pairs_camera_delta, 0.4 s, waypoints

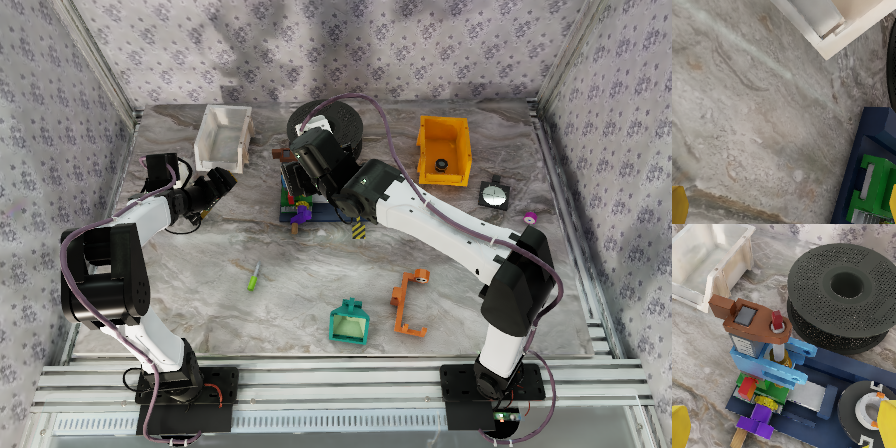R -41 -116 858, -28 -35 89, 93 -34 16, 79. L -275 -67 1042, 35 -16 92, 69 -62 -37, 83. Camera 947, -1 -49 -87

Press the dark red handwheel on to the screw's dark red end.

R: position x=+0 y=+0 z=+0 rotation rx=+0.0 ry=+0.0 rz=-0.1 grip=+1 | L: position x=-49 y=-23 z=+4 rotation rx=+3.0 ry=-21.1 rz=+3.7 grip=+1
